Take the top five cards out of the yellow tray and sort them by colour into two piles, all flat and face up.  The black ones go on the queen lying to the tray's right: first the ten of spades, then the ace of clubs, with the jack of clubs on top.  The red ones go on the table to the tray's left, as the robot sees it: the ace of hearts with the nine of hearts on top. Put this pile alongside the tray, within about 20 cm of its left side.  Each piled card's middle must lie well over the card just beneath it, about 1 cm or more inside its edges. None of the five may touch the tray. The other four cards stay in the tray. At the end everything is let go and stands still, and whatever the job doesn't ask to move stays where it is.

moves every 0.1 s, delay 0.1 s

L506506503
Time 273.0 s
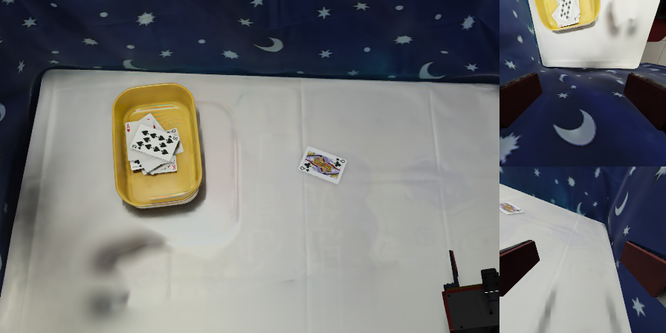C568 R604775320503535594595470508092e581749175 L403705360500600502497502400092e433598295

L512512506
L522523512e526524515
L530532516499502499500e532532520
L536542518498505498476
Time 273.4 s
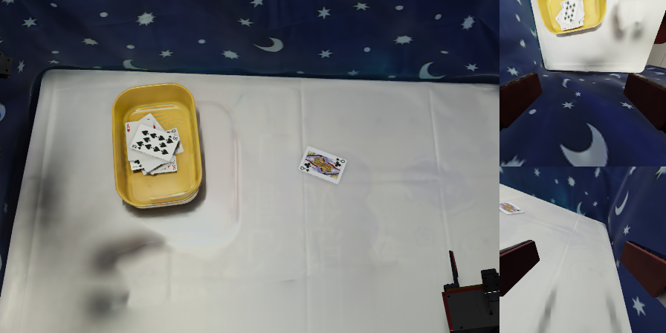C568 R604775320503535594595470508092e581749175 L409712364500600503497503400092e438604299

L540548521498507497476
L541551521498509495492
L539550520498510495500
L538551519497511494500e503539529
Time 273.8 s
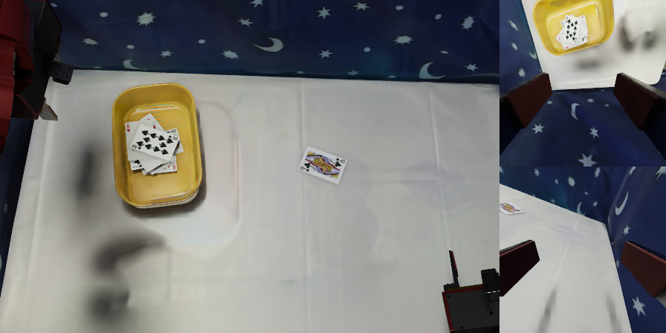C568 R604775320503535594595470508092e581749175 L427734374506600500484501401069e443620311

L538554518497511494500e501543530
L535556517498510495500
L534557516498509495500
L530555514499506496500
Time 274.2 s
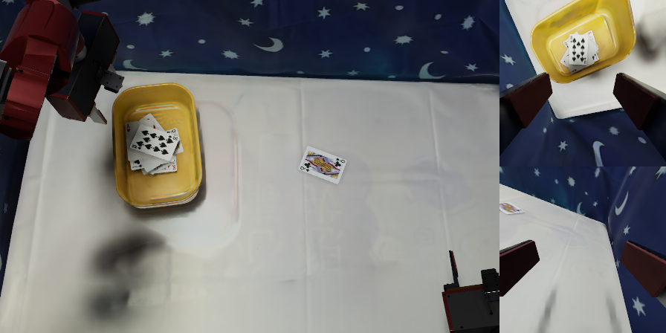C568 R604775320503535594595470508092e581749175 L441754382513599496470500405068e443636322

L527553511499504498500
L520543507
L515537505
L510525503
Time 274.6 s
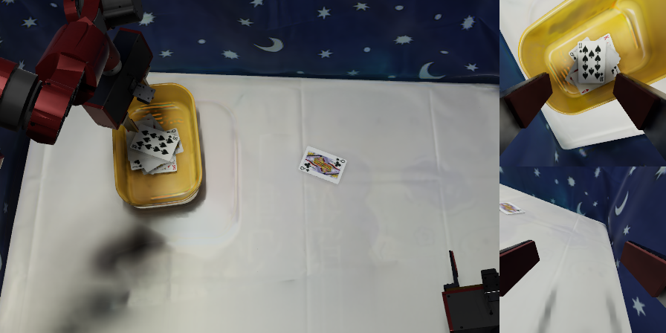C568 R604775320503535594595470508092e581749175 L451773387516598494466500406068e443653329

L507517500
L505508499
L503503498
L502500499
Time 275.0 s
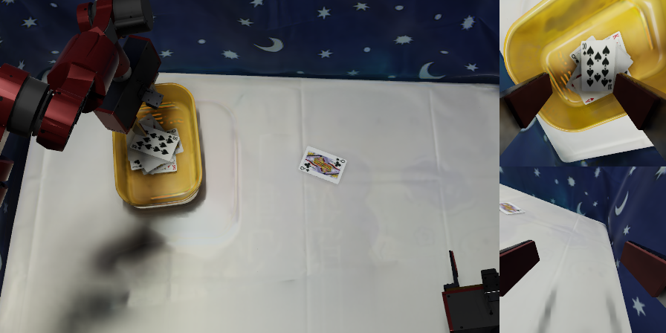C568 R604775320503535594595470508092e581749175 L453779388516598494466500406068e444660330

hold
L501500498
hold
hold
hold
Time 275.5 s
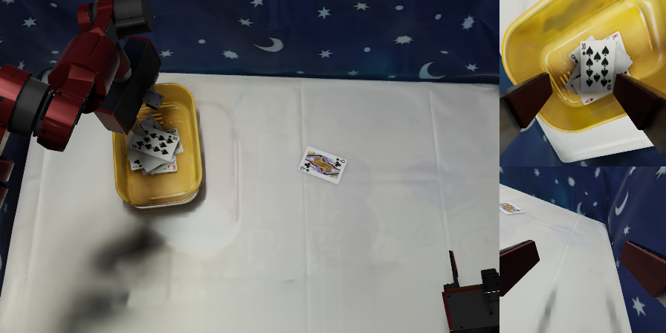C568 R604775320503535594595470508092e581749175 L453779387516598494466500406068e444660329

hold
L502502497
L503503494500499501500
L504507490500499502500
L505510488500500503500
L505515487499499503500
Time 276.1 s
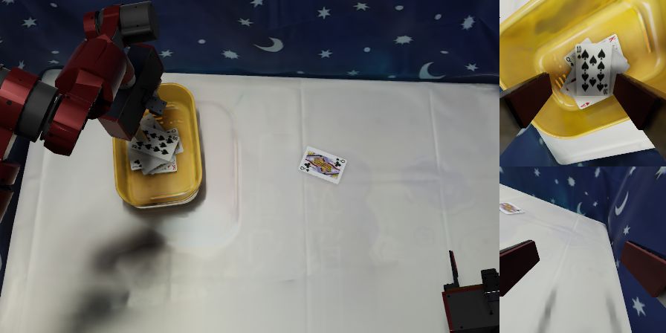C568 R604775320503535594595470508092e581749175 L454781384514599494466499406068e447660328

L505519487499499503500
L503520491
L502517496500500501500
L501512498
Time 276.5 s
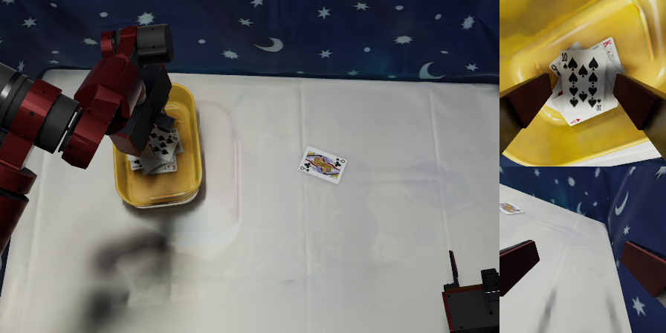C568 R604775320503535594595470508092e581749175 L456789380511599493467497406068e451664326

L500508499
L500505500
L500503500
hold
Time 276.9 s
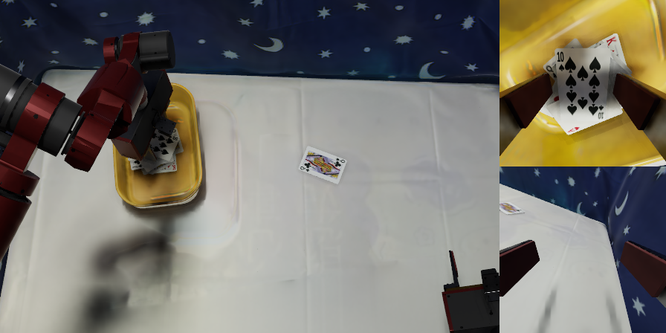C568 R604775320503535594595470508092e581749175 L456792380511599493467497406068e451666327

hold
hold
hold
L499501500500500501493
L499502500500500502493
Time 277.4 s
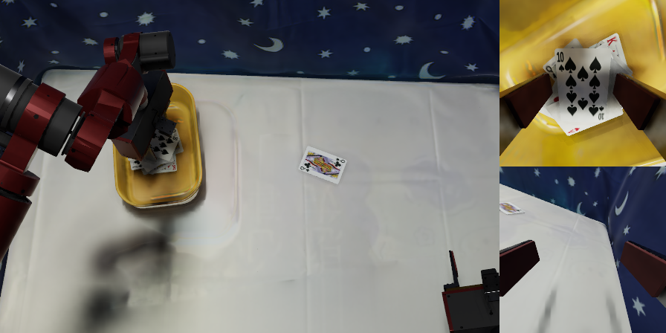C568 R604775320503535594595470508092e581749175 L456792380510599494468497405064e451667327

L500502499500500501488
L500501500500500501490
hold
hold
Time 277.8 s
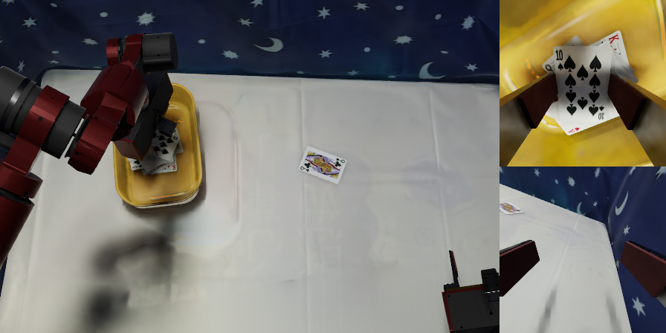C568 R604775320503535594595470508092e581749175 L456792380509599494468497405056e452667326

hold
L500496500500500500506
L500492500
L500483500
L500474500
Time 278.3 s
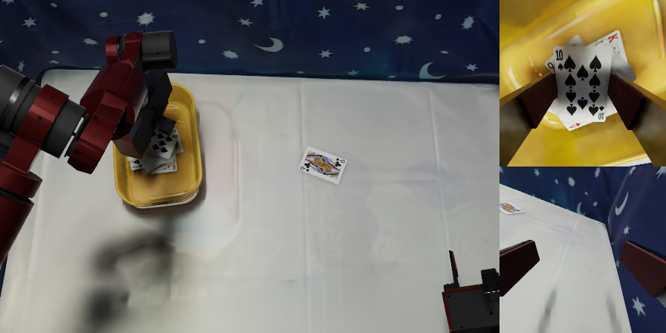C568 R604775320503535594595470508092e581749175 L455789380508599494468497405055e452664326

L500474501
L501475501
L501486501
L500496501
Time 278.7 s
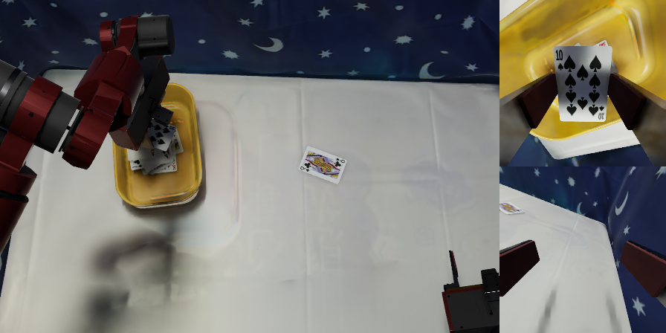C568 R604775320503535594595470508092e581749175 L455779381508599494468497405055e453658324

hold
hold
L509498499
L518496498
L534494498502500497500
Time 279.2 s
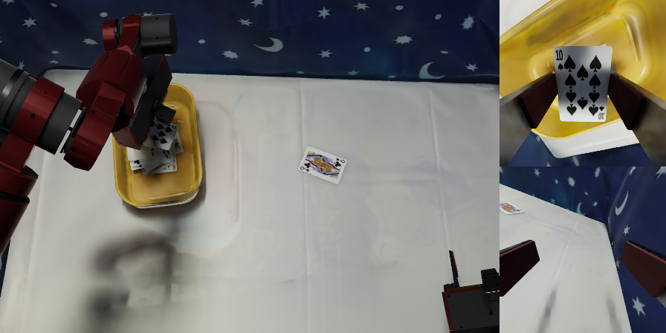C568 R604775320503535594595470508092e581749175 L458779380508599494468497405055e454657323

L546493497503500494500
L556494496505501491500
L564495496507501488500
L567497496508501486500
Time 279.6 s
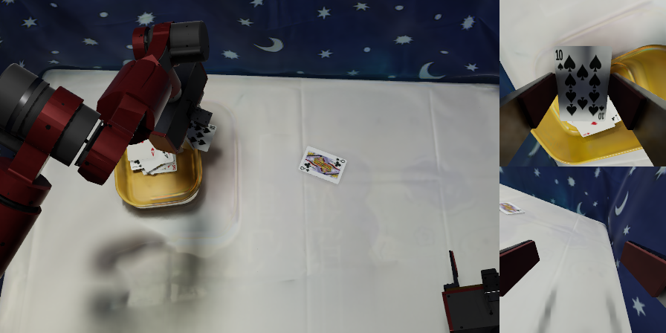C568 R604775320503535594595470508092e581749175 L482777377522598500468508406055e459655318

L566499496509501485500
L565503495508501487500
L567505495506500489500
L566510495504501494500
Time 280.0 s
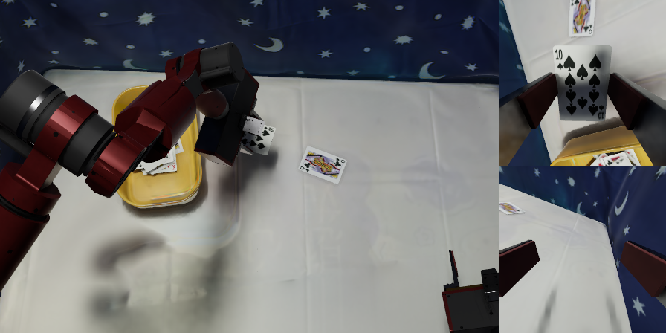C568 R604775320503535594595470508092e581749175 L511777375541591511469525408055e465657313

L567514493502501498500
L557519492
L551524493
L536526494
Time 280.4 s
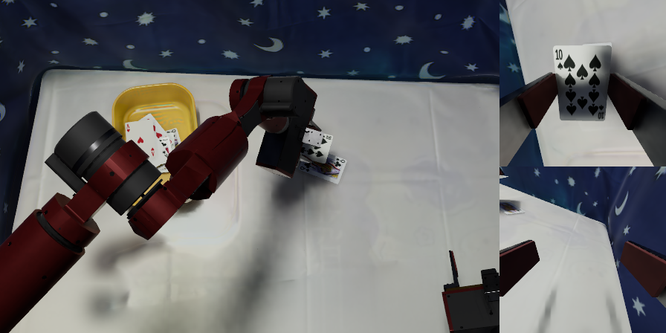C568 R604775320503535594595470508092e581749175 L537783373543589513470528409055e473673307

L524526494
L511520496
L505514497
L501507499500500500514
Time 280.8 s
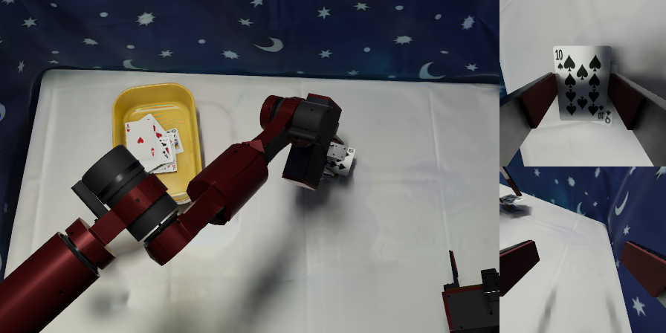C568 R604775320503535594595470508092e581749175 L544791371543589512469527409055e475686305

L500504499500500500513
hold
hold
hold
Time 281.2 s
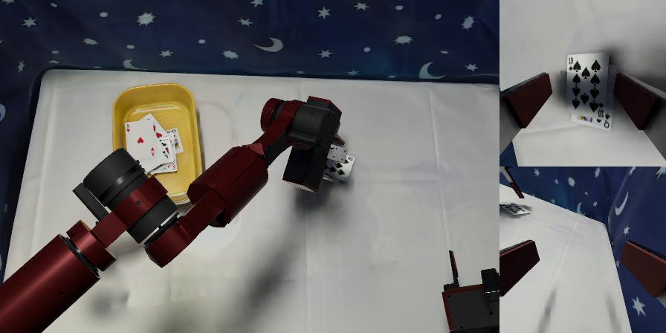C568 R604775320503535594595470508092e581749175 L544793370543589512469527409069e474687305

hold
L497492501
L495484501
L481477503
L466474504
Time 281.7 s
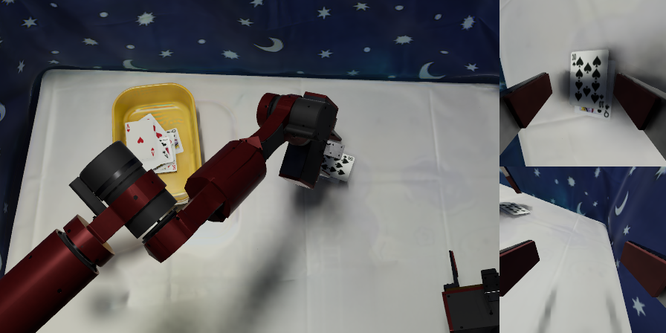C568 R604775320503535594595470508092e581749175 L539788370543590511468526409069e473679306

L451476506499498500523
L441480509498495499523
L438485509496491502505
L438489508493488505500
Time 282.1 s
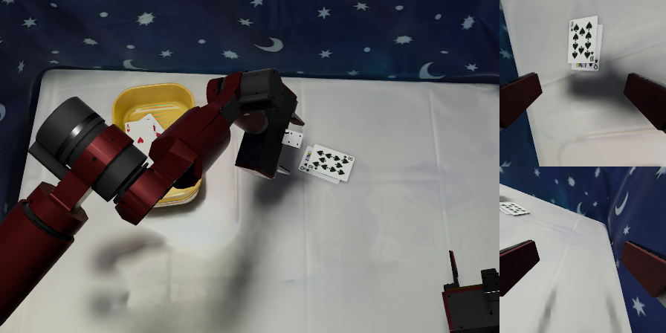C568 R604775320503535594595470508092e581749175 L519781373542590511473524407092e469662311

L440492507492486508500
L439495506491485511500
L440497506492485513500
L441499506492485514500
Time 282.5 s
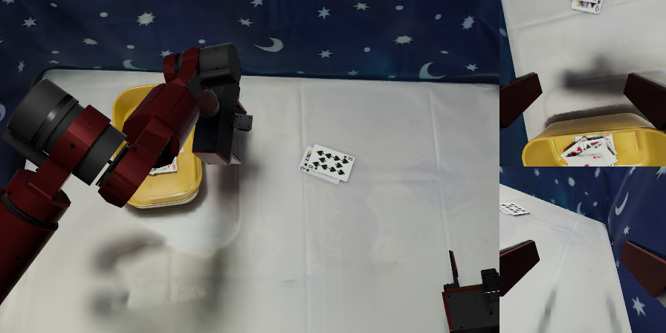C568 R604775320503535594595470508092e581749175 L490778377524597507494509401092e465657313

L440501506493486514500
L439503504494486514500
L443504504496489510500
L447504504497493507500e485503513
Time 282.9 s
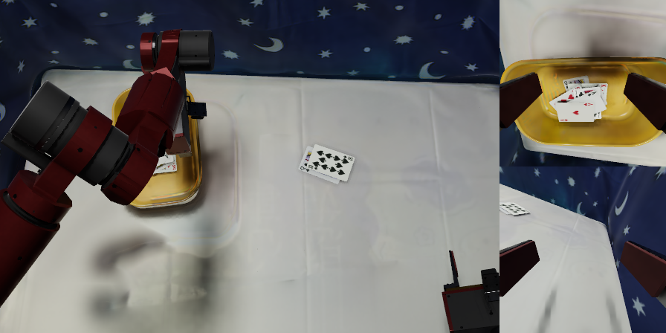C568 R604775320503535594595470508092e581749175 L465779380505600502513501401092e463659316

L456505504498496504500
L465505504
L476504502
L484503501
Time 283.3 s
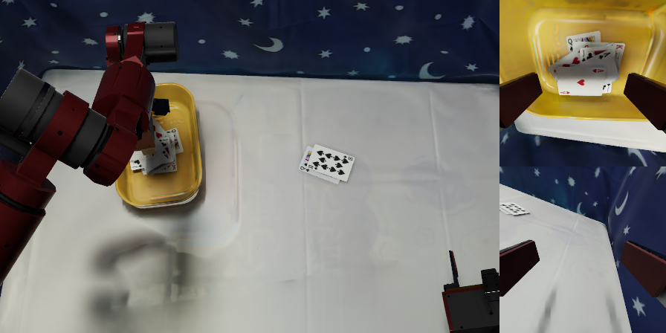C568 R604775320503535594595470508092e581749175 L449780382501600500517500401092e458660320

L492502501
L498501500
hold
hold
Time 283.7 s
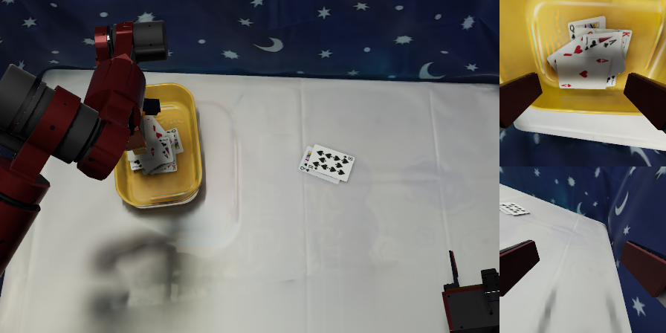C568 R604775320503535594595470508092e581749175 L447781382501600500517500401092e457660322

L500505500
L499510500
L498515500500501501500
L497518500500502501500
L498517499
